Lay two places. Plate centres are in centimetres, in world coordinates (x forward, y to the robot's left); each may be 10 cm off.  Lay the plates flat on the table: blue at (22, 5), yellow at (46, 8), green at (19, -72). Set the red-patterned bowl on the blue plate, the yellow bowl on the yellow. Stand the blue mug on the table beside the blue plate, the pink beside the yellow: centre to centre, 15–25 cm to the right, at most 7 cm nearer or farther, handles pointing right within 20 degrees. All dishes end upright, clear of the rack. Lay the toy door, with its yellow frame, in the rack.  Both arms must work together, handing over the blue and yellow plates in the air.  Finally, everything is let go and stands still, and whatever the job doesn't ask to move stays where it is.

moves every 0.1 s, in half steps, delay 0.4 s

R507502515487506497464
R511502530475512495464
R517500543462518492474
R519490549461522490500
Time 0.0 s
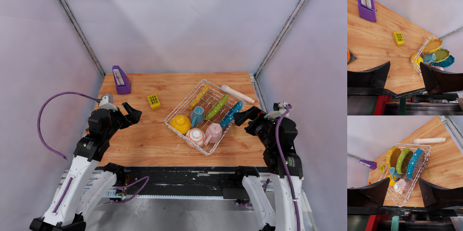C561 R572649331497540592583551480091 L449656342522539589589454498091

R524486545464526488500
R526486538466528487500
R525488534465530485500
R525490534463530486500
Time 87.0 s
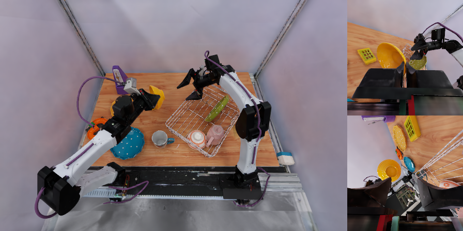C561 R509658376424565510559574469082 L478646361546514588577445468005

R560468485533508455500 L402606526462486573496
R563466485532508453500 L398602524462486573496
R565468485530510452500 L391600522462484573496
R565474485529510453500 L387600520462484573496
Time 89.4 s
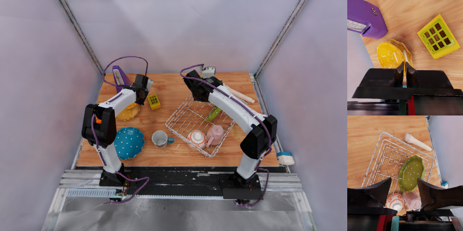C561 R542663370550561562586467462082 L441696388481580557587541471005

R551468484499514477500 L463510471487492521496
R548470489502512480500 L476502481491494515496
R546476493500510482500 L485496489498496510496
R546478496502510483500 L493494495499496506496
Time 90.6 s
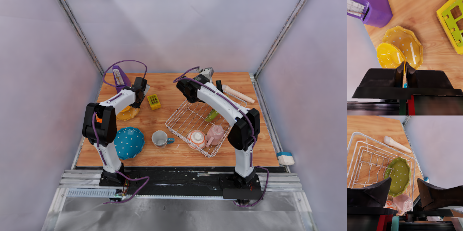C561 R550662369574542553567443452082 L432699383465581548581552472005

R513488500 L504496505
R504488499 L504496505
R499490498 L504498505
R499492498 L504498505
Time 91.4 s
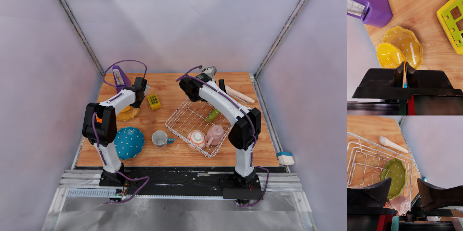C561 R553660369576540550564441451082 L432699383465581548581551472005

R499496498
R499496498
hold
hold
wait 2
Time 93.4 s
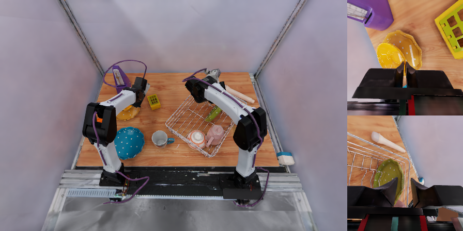C561 R561665370579539547560435453042 L432700385467579551582551474005

R510506500498498494500 L495538491499500506497
R509506498498500494500 L492536491
R509506498498500494500 L492528491
R507506499496500495500 L492520494
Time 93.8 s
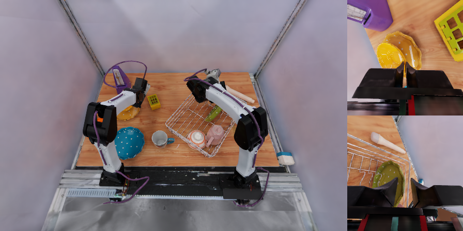C561 R563667372579538548559434454042 L433701386467579552582551475005

R507506499 L492516494
R504504499 L492516491
L491514489497500505497
L494512489
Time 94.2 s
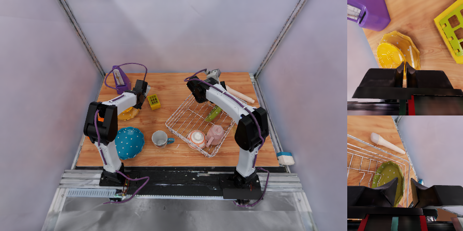C561 R563667371579537548559434454042 L433704386467578553582551475005

L497512490
L500510490
L500510490
L502510490
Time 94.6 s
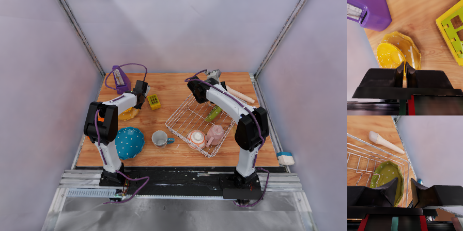C561 R564667371580536548558432455042 L432704386465577554581553477005

L502510490
L502510490
L501508492
L501508492
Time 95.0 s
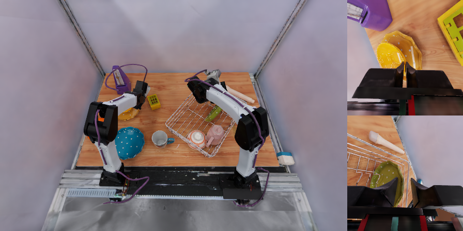C561 R564667371580536548558432455042 L431705386464576554581554476005

L502508490
L501508492
L501508492
L501508492
L501508492
L501508492
L499508493
L499508493
L499506493
R500500500500500500460 L495504494497500500540
R500500500500500500460 L491500495497500500540
R500500500500500500471 L487494500497498500540
R503496500 L487466529510498500540
R501496502 L484460534513498500540
R501496502 L487464531513500497533
R500496500 L502476527511502494511
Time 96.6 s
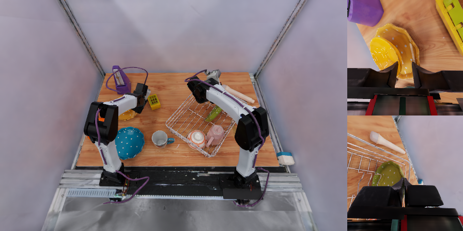C561 R564668372579537548559433454004 L431708382465580548581552472043

L504478527509504495506
R506476498 L522460523509504495500
R512454493 L536438519511504494500
R518426488 L553426524511494485500
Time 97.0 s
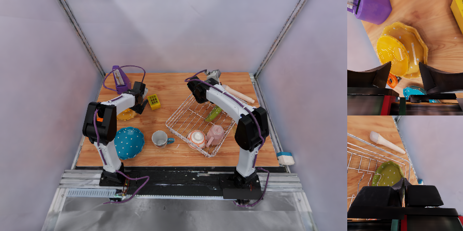C561 R564668372579537548559433454004 L427706383462579548580555475087

R524398483 L569416534515482477500
R523404484 L563422539521484478500
R533398478505500503497 L554438544521480478500
R540396470508500506497 L540456537518476480500
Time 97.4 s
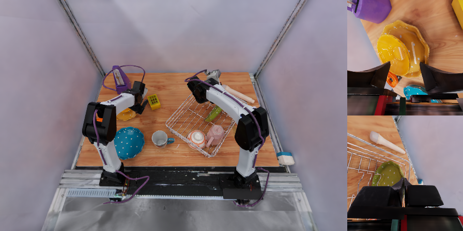C561 R564667371579537548559433455004 L428705382462580546580553473090

R546384465510500510497 L542454545519472479500
R540396470511500507497 L539448551523478484500
R548404461514500514497 L542446551524478483500
R553418454516500520497 L545446551523476481500
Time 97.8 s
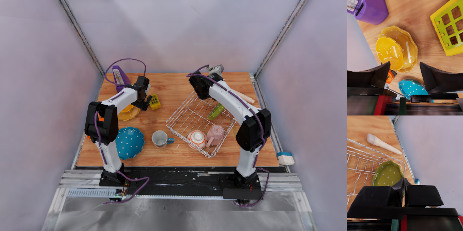C561 R566659370580538548559432456004 L436700382467584543587545478091

R561422448520498528497 L548448556523474478500
R547438459519498523497 L540450552524480483500
R544450462522496526497 L542452548523478481500
R539464465523494531497 L546450550522476479500
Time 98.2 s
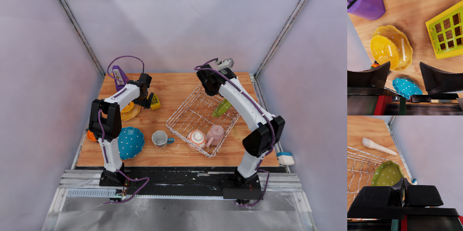C561 R571647366578539548561436453004 L440699384469587539592538488091

R537476467524492535497 L551448556523474478500
R548478464529492541497 L558448558525472477500
R549478465534492545497 L559450553524470475500
R539484478534490542497 L553450552522472477500
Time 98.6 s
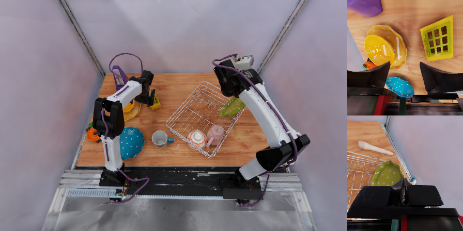C561 R581637356575543550566445449004 L445699386472589536595531499091

R536496491531488541497 L557452554522468474500
R532506505534486542497 L562452553521464472500
R515504524532484536497 L552452548522472477500
R515502524535484533497 L549478548522474479500
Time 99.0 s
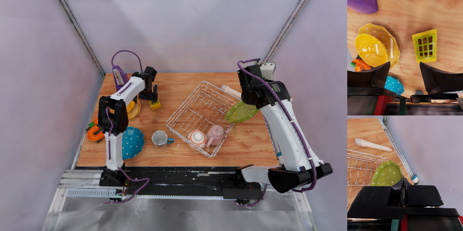C561 R592637345569552551572458445004 L452697390476591534597522512091

R514494527542480533497 L545502546520476481500
R521498522548482536497 L538498549521480485500
R530494514548484533497 L531488550522488489500
R523486522551480528497 L525466552526494491500
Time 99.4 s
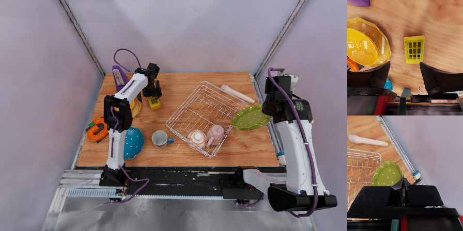C561 R602641336563560549575470441004 L459697393480593532596511526091

R519484533553476527497 L520450553531498493500
R520484538555474522497 L519448554531498493500
R523484538555474520497 L517448553529500494500
R526484538557472516497 L514450548527500496500
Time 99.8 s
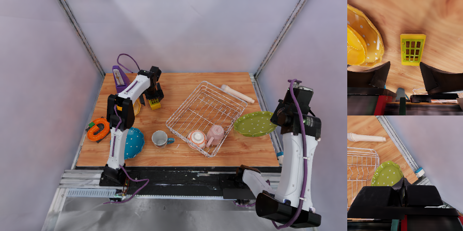C561 R609648328556567550575485436004 L461703392481595527593509535091

R528486537557470513497 L510454541523500497500
R529492536557468510497 L503466526516500500500
R529498533558468507497 L497474513510500502500
R519484542552466501497 L494480505507500502500
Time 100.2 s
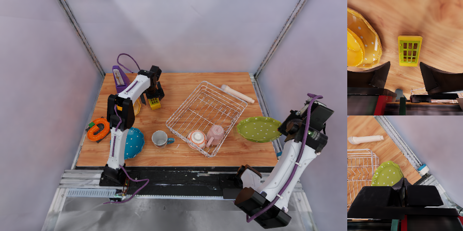C561 R616656321548570553572502431004 L463702395483594530593505536091

R513490541551466499497 L494486499
R512498540551466499497 L496494498
R514518533554468502497 L495506494
R512532527551470505497 L496514493494500502500
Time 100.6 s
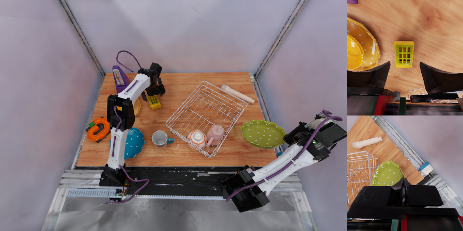C561 R623665315542569559568519429004 L464698399484591538593501536091

R507532531551470502497 L498516491494500502500
R501528536552468501497 L498516491494500502500
R496506539550470498497 L498516491494500502500
R492508540550472498497 L498516491494500502500
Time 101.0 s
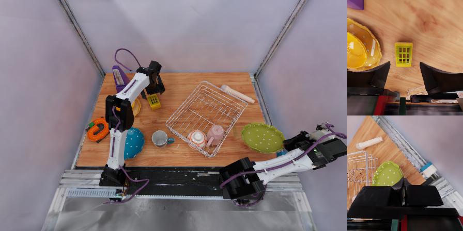C561 R625673313538565566568528433004 L464695400485590541593500536091

R486510543551474499497 L498514494
R480518542551474502497 L498512494
R479516538548476505497 L499512496
R486486540545478502497 L499512496
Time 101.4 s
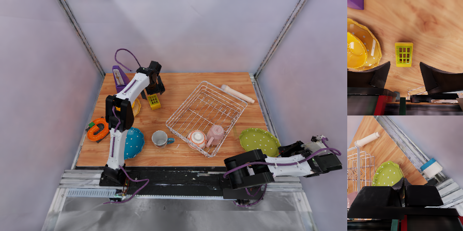C561 R626687310532562572569537437004 L464695400484590540593500536091

R490476542544480497497 L499510498
R490472542543480496497 L499510498
R485480541541482500497 L500510500
R482480538539482504497 L500506500
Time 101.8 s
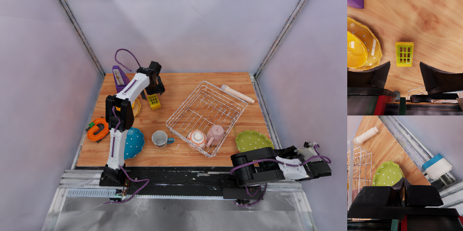C561 R625698310527560575568543441004 L464695399484590540593501536091

R484474537538482502497
R484470537540482501497
R482474535538484502497
R481478534537484504497
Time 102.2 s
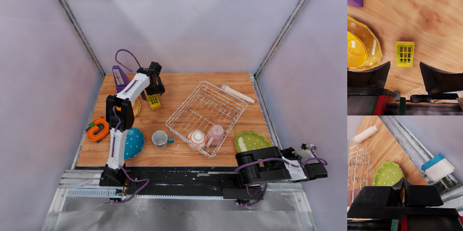C561 R625701310528557577570543443004 L464697399484591539593501536091

R483478532534486503497
R483476530531486503497
R484472528529488504497
R485470525529488504497
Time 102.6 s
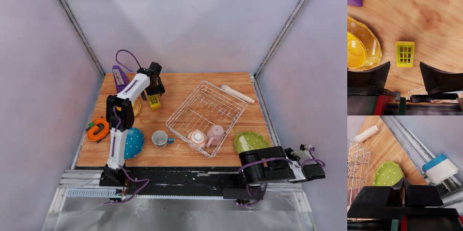C561 R625703311527555579571545445004 L464697399484591538593502536091

R485470525529488504497
R485470525529488504497
R485470525528488503497
R485470525527488504497
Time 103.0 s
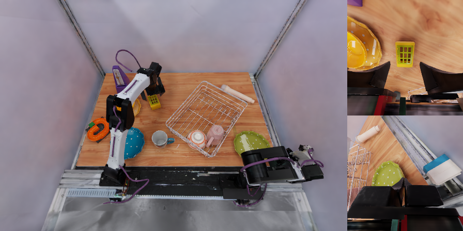C561 R625704312526553581571546447004 L464697399483591538593502536091

R483468524524488504497
R483468524524488504497
R482470522522488505497
R481472521521488506497
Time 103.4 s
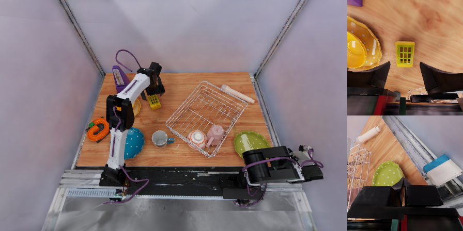C561 R625704312526552581571547447004 L464697399483591538593502536091

R483476517518490506497
R486480514514492504497
R490482510511494504497
R492488506507496502497
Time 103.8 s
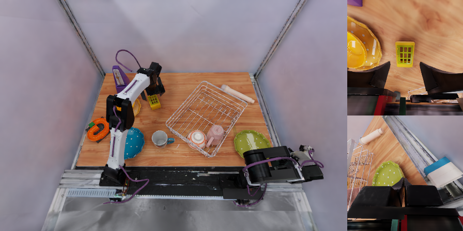C561 R625703313525549583572548450004 L464697399483591538593502536091

R495492504
R498496501
hold
hold
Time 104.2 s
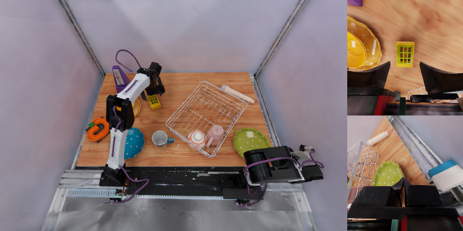C561 R624701314522544587573552455004 L464697399483591538593502536091

hold
hold
R504498499
R504498499
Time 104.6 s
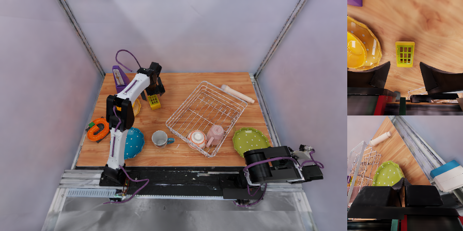C561 R623701315521543588572554457004 L464697399483591538593502536091

R504498499
R504498499
R504498499
R504500499
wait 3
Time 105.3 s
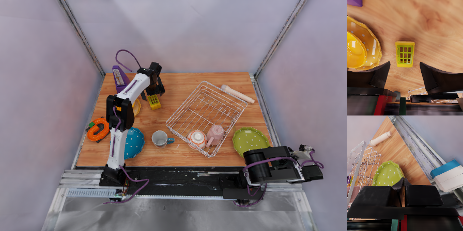C561 R623700315521543588573553457004 L464697399483591538593502536091

hold
R502510499 L496522501
R502516499 L493540501498500501500
R502522499498500501497 L490552500
R500522500 L494530508
R499526498 L496524517
R497526500498500501497 L497520521507500499500
R494528499 L495522519
R492530499498500504497 L493526514
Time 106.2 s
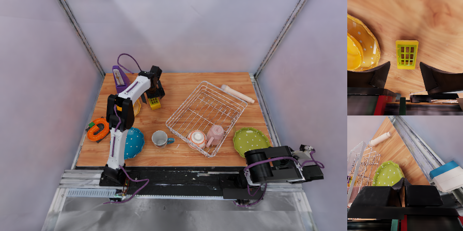C561 R624701315521543588573553457004 L463703397482592535593504536091

R490530500 L493526514
R487534500498500507497 L494526515
R486536499498500507497 L494528518503500500500
R483538498496500508497 L493534516
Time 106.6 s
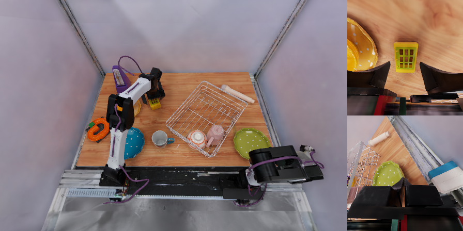C561 R625702315521543588573553457004 L463706398483591538593502536091

R483534498498500507497 L492536512
R480528498497500505497 L492532509
R480524498 L492528506
R480522498 L491524505
